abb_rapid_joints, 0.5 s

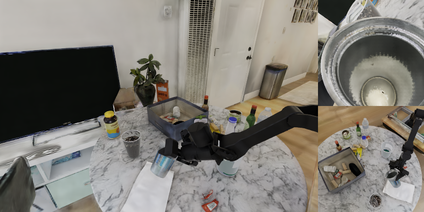R joints 27 138 91 19 8 56, 579 269 124, 84 27 -46, -15 -71 -69, 80. Camera 245 605 574, 67 -60 -44, -68 -73 -3
MoveAbsJ [27.1,138.2,91.0,19.2,8.3,55.5], vmax, fine, tool0;
g_MoveTo 80.2;

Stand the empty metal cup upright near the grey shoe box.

MoveAbsJ [18.5,150.8,115.0,5.1,1.9,4.7], vmax, fine, tool0;
g_MoveTo 75.8;
